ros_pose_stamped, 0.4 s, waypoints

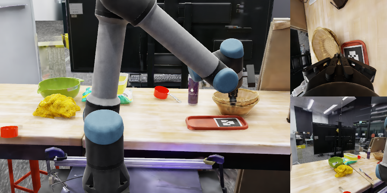R 263 -523 88, 44 -28 -85, -82 26 -51, 6. Camera -909 17 563, 93 -14 -35, -15 -99 0
pose: {position: {x: 0.2634, y: -0.5235, z: 0.0880}, orientation: {x: -0.554, y: 0.787, z: -0.252, w: 0.103}}
gripper: {position: 0.0056}

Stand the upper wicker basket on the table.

pose: {position: {x: 0.2467, y: -0.5007, z: 0.1580}, orientation: {x: -0.554, y: 0.786, z: -0.253, w: 0.104}}
gripper: {position: 0.0000}
